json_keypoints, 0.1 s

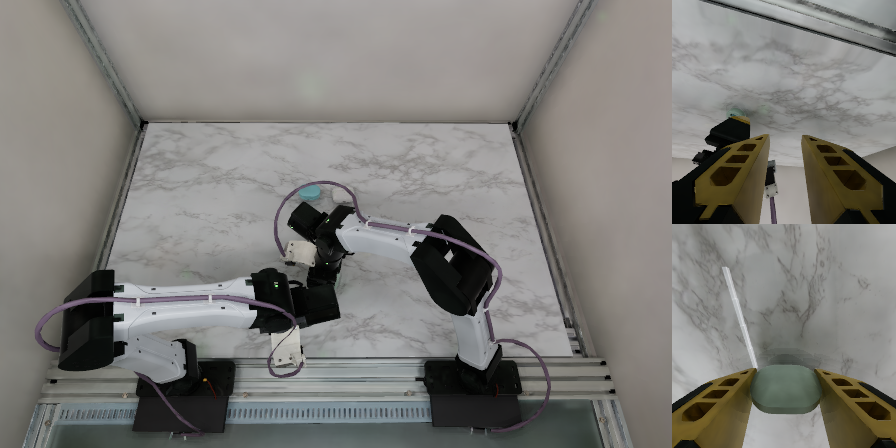R 233 21 32, 2 16 -99, 99 -17 -1, 58. L 113 96 112, 33 6 -94, -21 98 -1, 31. Camera -164 1 956, 50 -1 -86, -1 -100 1
{"right": {"points": [231.2, 2.3, 150.4, 194.7, 27.7, 32.2, 272.0, 14.5, 31.5]}, "left": {"points": [73.2, 88.3, 225.0, 107.9, 120.6, 111.9, 118.4, 70.5, 112.4]}}

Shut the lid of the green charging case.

{"right": {"points": [234.6, -15.0, 140.4, 204.0, 41.6, 32.4, 278.2, 31.8, 32.2]}, "left": {"points": [73.2, 88.0, 224.9, 107.8, 120.4, 111.7, 118.4, 70.3, 112.2]}}
